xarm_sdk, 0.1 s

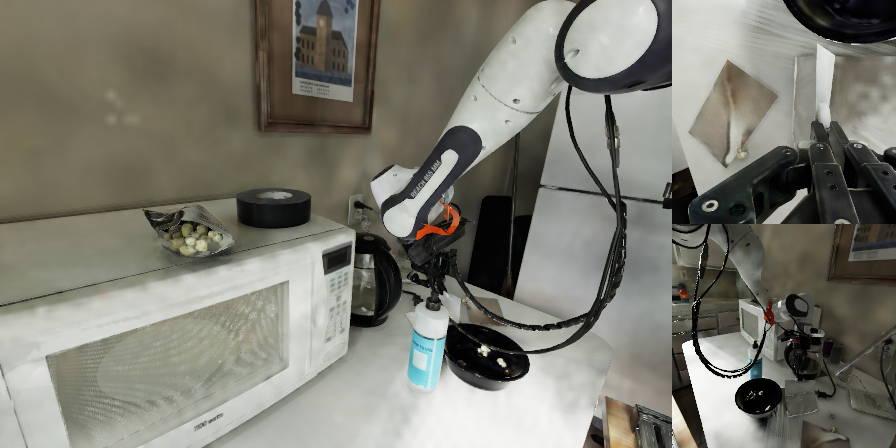R 477 -286 112, -41 -32 -86, 46 74 -49, 8. Camera 253 466 502, 58 -76 -30, -78 -62 4
arm.set_servo_cartesian([476.9, -285.8, 112.0, -150.0, -9.0, 143.1])
arm.set_gripper_position(80)

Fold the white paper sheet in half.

arm.set_servo_cartesian([484.9, -273.2, 113.1, -155.8, -9.5, 144.0])
arm.set_gripper_position(1)
